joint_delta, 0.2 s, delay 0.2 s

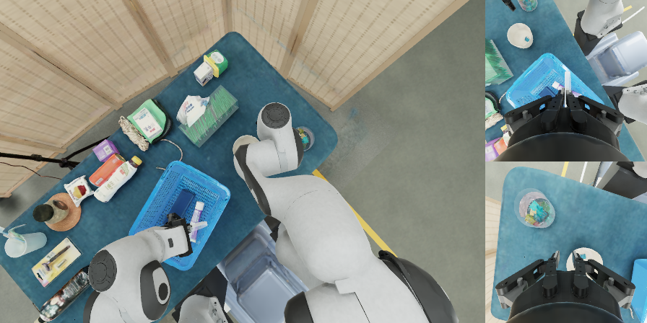R joints -56 -12 39 -158 8 147 89, 360 -384 128, -4 -5 -100, -37 93 -3, 29. L joints -27 -29 -4 -157 -22 128 52, 289 21 240, -11 -24 -96, -91 41 0, 3. Camera 288 -201 1016, 8 -6 -99, -62 -79 0

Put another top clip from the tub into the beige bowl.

R347567460557351440674501 L500500500500500500500497
